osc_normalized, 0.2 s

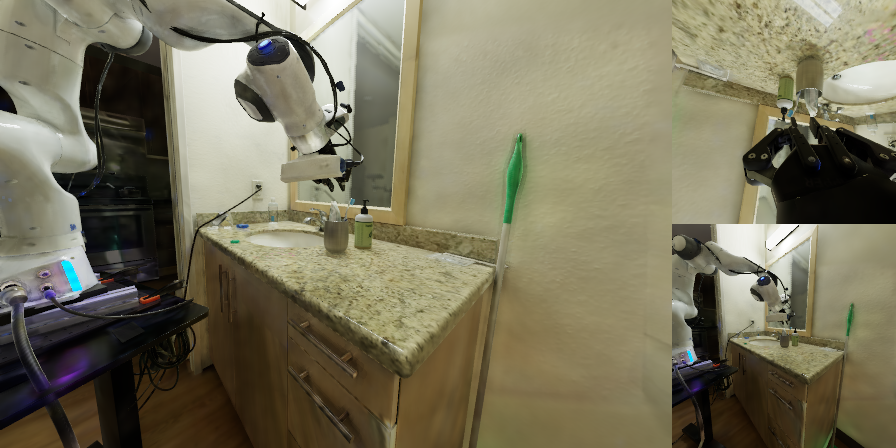R 393 -550 219, 82 0 -57, -6 99 -9, 30. Camera -176 -797 202, 91 39 -14, 40 -92 3

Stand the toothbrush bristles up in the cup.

[0.004, 0.000, -0.010, 0.000, 0.005, 0.005, 0.29]
